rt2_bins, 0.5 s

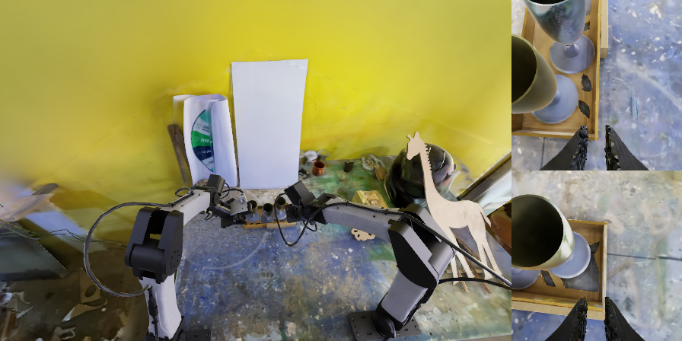R 376 -108 82, 51 7 -86, 11 -99 -1, 16. L 366 96 69, 0 -63 -77, -100 0 0, 16. Camera -59 71 810, 68 -5 -73, -9 -100 -2

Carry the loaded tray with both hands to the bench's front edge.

0 128 128 128 128 128 128 212 128 128 128 128 128 128 213
